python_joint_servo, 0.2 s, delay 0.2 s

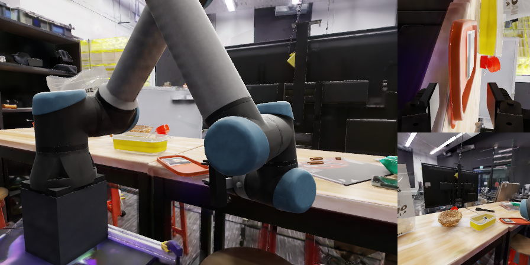R joints -278 -48 107 -67 -65 -266, 200 -314 22, 55 83 -14, 8 12 99, 40. Camera -383 -571 211, 89 44 -12, 44 -90 1
arm.servo_j([-4.848, -0.845, 1.864, -1.177, -1.128, -4.641])
arm.gripper.move(0.040)

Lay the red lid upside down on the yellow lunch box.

arm.servo_j([-4.811, -0.754, 1.890, -1.146, -1.087, -4.702])
